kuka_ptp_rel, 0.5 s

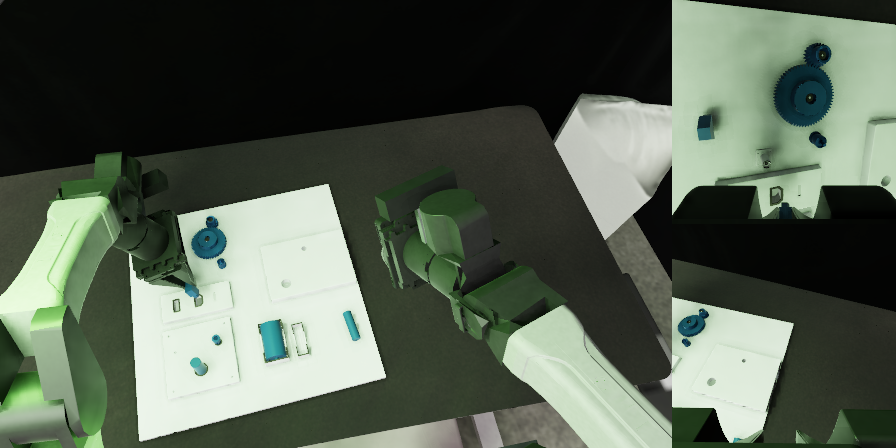R joints 17 67 53 -22 -1 0, 325 -150 180, 77 25 -59, 30 -95 0, 28. L joints -4 122 99 -58 16 -10, 395 168 62, 12 -28 -95, 6 -96 29, 9. Camera 14 -4 827, 50 -9 -86, -19 -98 0

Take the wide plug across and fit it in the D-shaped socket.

R: PTP_REL {A1 -9.06, A2 3.05, A3 7.53, A4 -9.52, A5 -7.12, A6 -7.38}
L: PTP_REL {A1 -0.05, A2 0.21, A3 -0.85, A4 1.06, A5 -0.02, A6 -0.05}
L: GRIP(0.0)
